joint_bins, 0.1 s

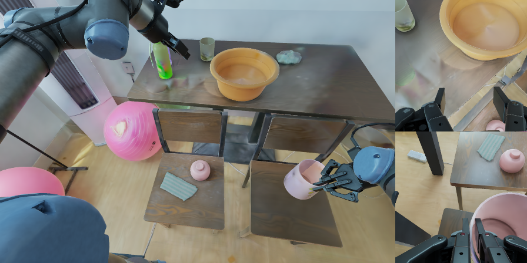R joints -105 -78 -127 -81 127 -115, 299 -351 337, -7 63 -77, 100 8 -3, 9. L joints -84 -97 -81 -66 63 43, 657 106 591, 43 -42 -80, -70 -71 0, 58. Camera 88 -4 914, 59 8 -81, 7 -100 -4

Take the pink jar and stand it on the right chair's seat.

120 118 124 136 125 119 0 130 121 138 128 134 119 182
